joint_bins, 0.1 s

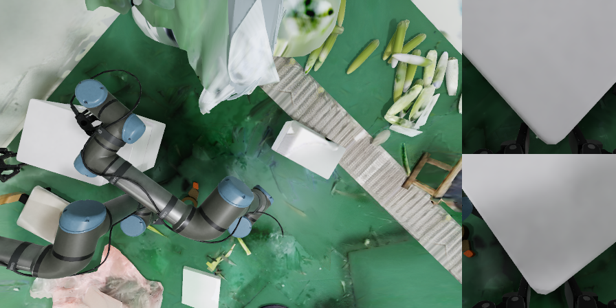R joints -41 -115 -54 -101 109 -77, 466 226 626, -26 23 -94, 80 59 -8, 37. L joints -18 -96 -76 -116 75 134, 330 614 622, 15 -39 -91, -87 -49 7, 42. Camera 452 -213 1565, -10 0 -99, 1 -100 0

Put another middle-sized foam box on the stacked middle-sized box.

128 128 128 128 128 128 82 128 128 127 128 128 128 97
